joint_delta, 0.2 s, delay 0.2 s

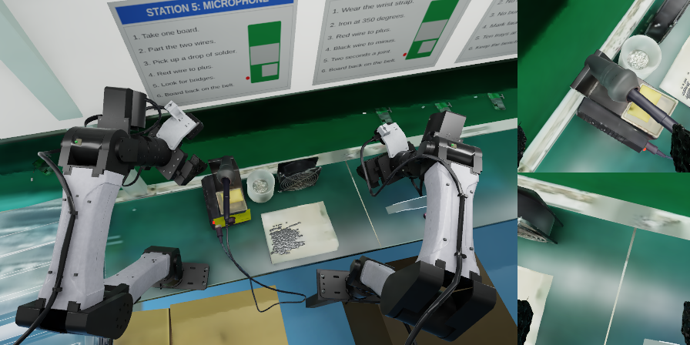R joints -19 70 67 -65 -24 -44, 274 -274 199, 46 27 -84, 49 -87 -1, 94. L joints -2 62 81 -78 23 32, 223 183 285, 45 -41 -80, -66 -75 2, 90. Camera -102 6 824, 47 3 -88, 6 -100 0

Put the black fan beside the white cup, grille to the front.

R500500500500500500501 L568474514445540563499
